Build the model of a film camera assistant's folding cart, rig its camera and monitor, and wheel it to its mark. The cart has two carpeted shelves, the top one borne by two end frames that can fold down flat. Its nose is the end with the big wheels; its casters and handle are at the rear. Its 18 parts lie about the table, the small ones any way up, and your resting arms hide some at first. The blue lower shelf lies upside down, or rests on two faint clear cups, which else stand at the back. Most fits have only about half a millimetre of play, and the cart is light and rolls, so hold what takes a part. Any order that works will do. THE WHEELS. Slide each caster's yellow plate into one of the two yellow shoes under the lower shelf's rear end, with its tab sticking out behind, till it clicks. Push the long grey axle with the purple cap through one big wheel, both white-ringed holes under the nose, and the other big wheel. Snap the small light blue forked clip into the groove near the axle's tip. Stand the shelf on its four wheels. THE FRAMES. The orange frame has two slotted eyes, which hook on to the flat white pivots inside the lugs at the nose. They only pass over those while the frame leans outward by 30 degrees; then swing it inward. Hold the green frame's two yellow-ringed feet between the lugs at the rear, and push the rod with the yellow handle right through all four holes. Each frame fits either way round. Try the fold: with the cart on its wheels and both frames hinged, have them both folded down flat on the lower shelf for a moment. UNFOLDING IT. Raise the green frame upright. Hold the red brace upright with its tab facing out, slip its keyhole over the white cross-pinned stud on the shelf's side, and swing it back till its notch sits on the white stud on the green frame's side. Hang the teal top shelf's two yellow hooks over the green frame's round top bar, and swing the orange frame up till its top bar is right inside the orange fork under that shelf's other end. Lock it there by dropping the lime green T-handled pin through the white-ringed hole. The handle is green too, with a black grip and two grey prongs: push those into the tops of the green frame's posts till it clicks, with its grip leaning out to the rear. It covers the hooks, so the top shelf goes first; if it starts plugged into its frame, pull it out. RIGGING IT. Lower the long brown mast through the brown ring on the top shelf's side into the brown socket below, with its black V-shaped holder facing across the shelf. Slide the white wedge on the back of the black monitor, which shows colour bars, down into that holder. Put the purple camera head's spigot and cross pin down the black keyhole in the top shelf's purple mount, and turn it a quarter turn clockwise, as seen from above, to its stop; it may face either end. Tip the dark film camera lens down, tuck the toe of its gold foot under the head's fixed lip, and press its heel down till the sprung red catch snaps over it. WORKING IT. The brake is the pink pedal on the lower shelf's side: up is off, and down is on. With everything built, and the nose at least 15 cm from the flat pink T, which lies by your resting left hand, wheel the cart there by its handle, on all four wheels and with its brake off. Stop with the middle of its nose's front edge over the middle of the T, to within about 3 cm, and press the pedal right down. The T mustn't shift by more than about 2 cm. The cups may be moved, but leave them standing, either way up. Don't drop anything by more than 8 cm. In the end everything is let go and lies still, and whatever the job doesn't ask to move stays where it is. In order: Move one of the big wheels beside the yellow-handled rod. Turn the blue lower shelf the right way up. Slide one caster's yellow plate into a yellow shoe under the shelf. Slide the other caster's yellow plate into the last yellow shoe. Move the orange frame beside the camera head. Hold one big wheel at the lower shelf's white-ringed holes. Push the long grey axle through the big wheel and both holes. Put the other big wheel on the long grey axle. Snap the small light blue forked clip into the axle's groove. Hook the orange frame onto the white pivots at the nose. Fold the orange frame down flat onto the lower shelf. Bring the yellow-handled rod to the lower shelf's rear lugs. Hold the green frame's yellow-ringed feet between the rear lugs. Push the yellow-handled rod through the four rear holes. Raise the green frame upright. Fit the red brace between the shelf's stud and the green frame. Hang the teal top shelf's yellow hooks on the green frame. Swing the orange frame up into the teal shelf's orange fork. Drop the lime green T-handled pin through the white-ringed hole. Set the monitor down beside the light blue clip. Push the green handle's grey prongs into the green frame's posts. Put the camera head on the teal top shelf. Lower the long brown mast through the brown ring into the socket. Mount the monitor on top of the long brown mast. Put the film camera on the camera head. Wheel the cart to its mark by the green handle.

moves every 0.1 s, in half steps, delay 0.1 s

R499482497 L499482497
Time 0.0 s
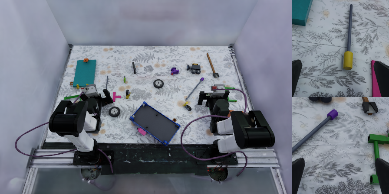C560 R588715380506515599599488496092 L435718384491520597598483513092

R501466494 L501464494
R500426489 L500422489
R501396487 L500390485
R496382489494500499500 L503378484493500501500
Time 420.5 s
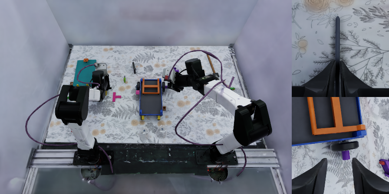C560 R529699380428559535519468593032 L439727409496553585600500505005

R583498499457552488500 L501504498
R583498499459552489500 L501504498
R583500499459552489500
R584506497457552488500 L498504499
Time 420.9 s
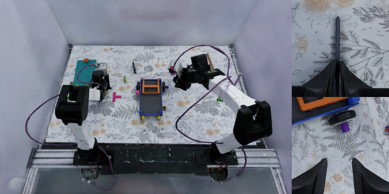C560 R540697382439568540539482590032 L439727409496553585600500505005

R585512495455552487500
R583510495455554487500
R584508493457554488500
R585506491458554486500
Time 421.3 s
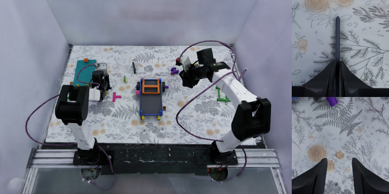C560 R552698384452578540558495581032 L439727409496553585600500505005

R585506491460554487500
R585504489460554487500
R585504489460554487500
R584504486460554487500
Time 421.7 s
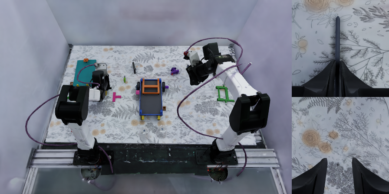C560 R563699386465586536576504565032 L439727409496553585600500505005

R584504486460554487500
R583504484460554487500
R584502482461554485500
R584500482461554485500
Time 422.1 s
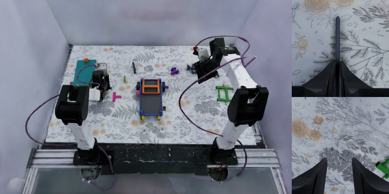C560 R575699388477593529589508544032 L439727409496553585600500505005

R585500480459554484500
R586498478459554484500
R586504476460556483500
R588508473460554483500
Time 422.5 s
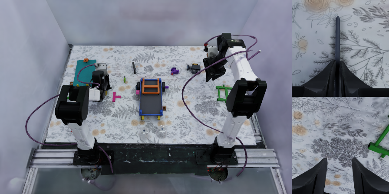C560 R587700390488597519598508520032 L439727409496553585600500505005

R584526471461550483500
R584540473464546487500
R571544472468538488500
R555550478476526490500
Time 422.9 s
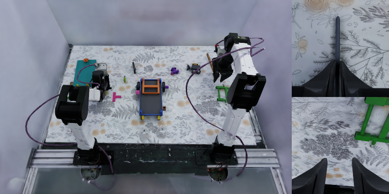C560 R599707390495600507600505497032 L439727409496553585600500505005

R540546483484516491500
R530544487491510492500
R526548485492508494500
R525546487492506494500
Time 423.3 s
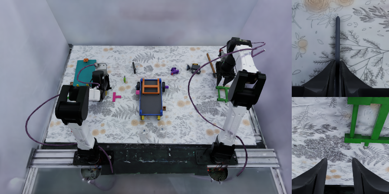C560 R603713389497600503600503492032 L439727409496553585600500505005

R523536488493506495500
R518530488493504495500
R516528487493504495500
R515526485493502495500
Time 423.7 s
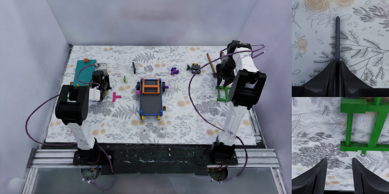C560 R605717390497600503600503491032 L439728409496553585600500505005

R516528483491502496500
R517528481491502496500
R516528483491502496500
R514524482491502496500
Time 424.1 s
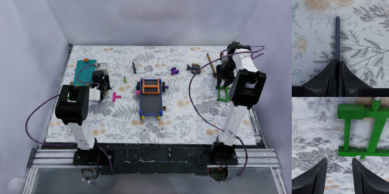C560 R606720390497600504599503490032 L439728409496553585600500505005

R512518481491502496500
R511514481491500496500
R510512478491500496500
R510510478491500496500
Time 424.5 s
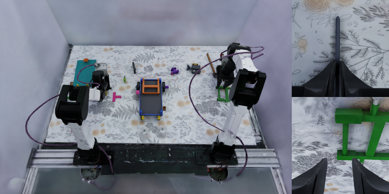C560 R606721391497600504599503490032 L439728409496553585600500505005

R510510478491500496500
R508506482491500496500
R506502485493500497500
R502500490
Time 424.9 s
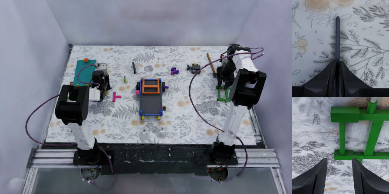C560 R608722389499600502599501489032 L439728409496553585600500505005

R501500494
R498500495
R498500495
hold
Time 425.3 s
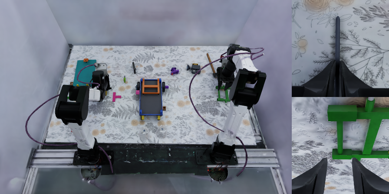C560 R608722388500600500599500489032 L439728409496553585600500505005

hold
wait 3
R500514504
R500528504
R500528504
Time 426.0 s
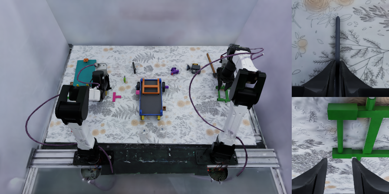C560 R608723387499600499599501489032 L439728409496553585600500505005

R500536504
R502536510
R503536512
R503532512505500498500
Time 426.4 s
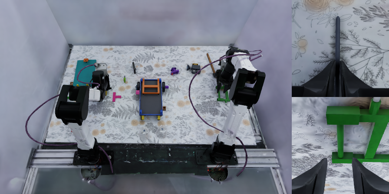C560 R608727386499600497599501489032 L439728409496553585600500505005

R503526514505500498500
R502522512505500498500
R502524512
R502526510
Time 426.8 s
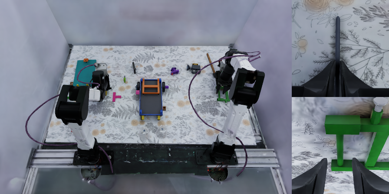C560 R608730387499600498599501489032 L439728409496553585600500505005

R502526510
R502520510
R500514509
R500510509
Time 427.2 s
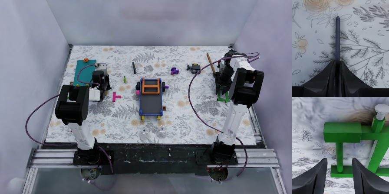C560 R608732387499600498599501489032 L439728409496553585600500505005

R501508507
R501508507
R501508507
R501506507
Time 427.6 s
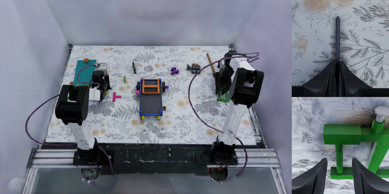C560 R608732387499600499599500489032 L439728409496553585600500505005

R500506504
R499504502
hold
hold
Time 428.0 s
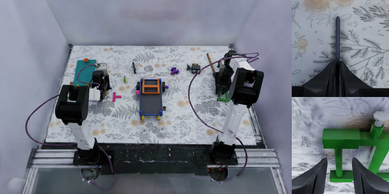C560 R608733388500600500599500489032 L439728409496553585600500505005

hold
hold
R500500500500500500468
R500500500500500500468
R500500500500500500480
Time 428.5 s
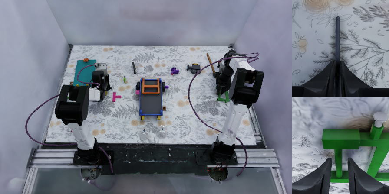C560 R608733388500600500599500489009 L439728409496553585600500505005

R500498500500500500492
R500498500500500500492
R500500500500500500492
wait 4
R500480500
R500460500
R500418500
R501380503
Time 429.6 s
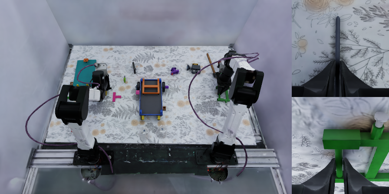C560 R608732388500600499599500489009 L439728409496553585600500505005

R500348504
R498334495
R476356479498514499492
R457386468495530502492
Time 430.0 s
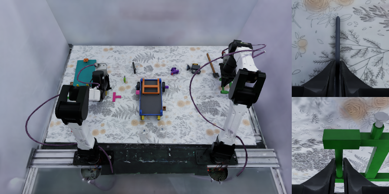C560 R609712393501600504599499489009 L439728409496553585600500505005

R438442458492544503492
R425470463495554502492
R420486474502560501492
R420494483504564500492
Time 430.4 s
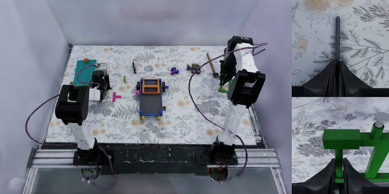C560 R600710386499600495595499469009 L439728409496553585600500505005

R426498494510566498492
R428502501514566497492
R427504503514566497492
R426502505514568497492
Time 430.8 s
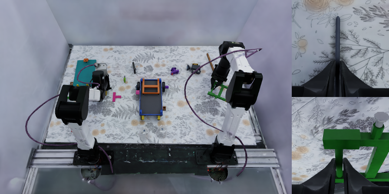C560 R590714383500600493583496444009 L439728409496553585600500505005

R427502508514568497492
R427504508514568497492
R426506505513568499492
R426506505513568499492
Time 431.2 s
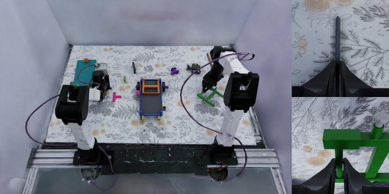C560 R580719382501600494564495423009 L439728409496553585600500505005

R427504508513568499492
R427504508513568499492
R427504508513568501492
R426506505513570501492
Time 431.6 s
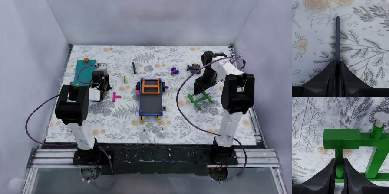C560 R570724381501600495539495408009 L439728409496553585600500505005

R430506505513566501492
R436504507513562501492
R450498511512550503492
R464500513512540503492
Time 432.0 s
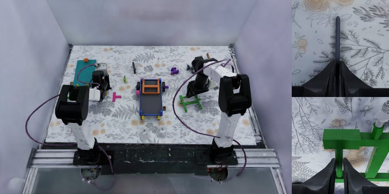C560 R561729380502600495514495401009 L439728409496553585600500505005

R474500510510530502492
R479500508509524504492
R480498506507518503492
R484492506507512503492
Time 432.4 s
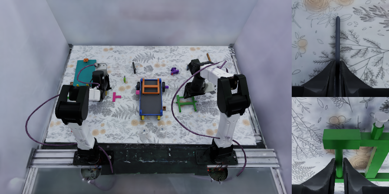C560 R559732380502600497502497400009 L439728409496553585600500505005

R487492505507508503492
R488496503506506502492
R489502500504504502492
R489502500
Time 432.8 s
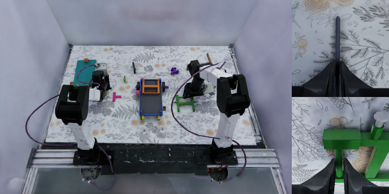C560 R558733381501600498500498400009 L439728409496553585600500505005

R489500500
R492500499
R493500497
R493500495
R493500495
R493500495
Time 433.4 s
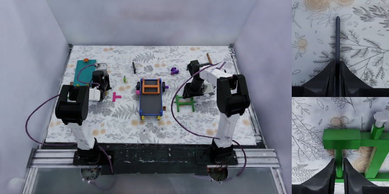C560 R558733381500600499499499400009 L439728409496553585600500505005

R493500495
R495500496
hold
hold
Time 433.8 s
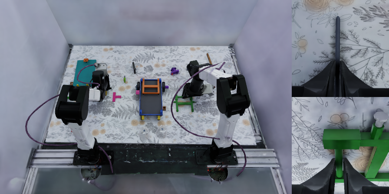C560 R557733382500600500498500400009 L439728409496553585600500505005

hold
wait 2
R501498498500498500516
R501498498500498500516
R501498498500498500515
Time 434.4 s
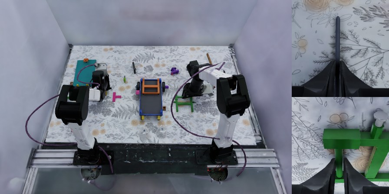C560 R557734381501600499499499400022 L439728409496553585600500505005

R500494504
R501492507
R501494507
R502494505
R502484505
R502476505
R501462507
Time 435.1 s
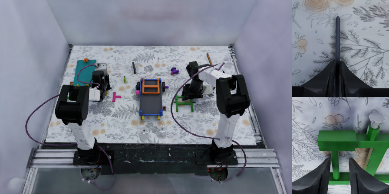C560 R557734380501600499499499400024 L439728409496553585600500505005

R501448507
R500440509
R500440504
R502456501
